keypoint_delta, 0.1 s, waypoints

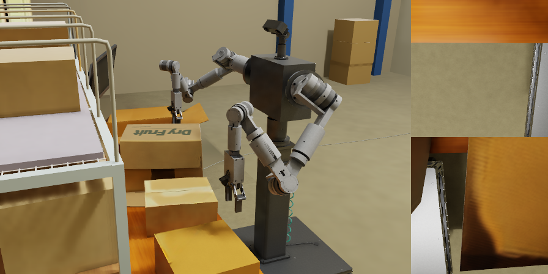R -169 743 2222, -1 100 -4, -32 3 95, 74. L 102 744 1305, 1 100 -2, -33 2 95, 74. Camera 992, 0 34 94, 100 0 0

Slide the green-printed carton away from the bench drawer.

R489503505490494484498505486 L479499532488498503509503512
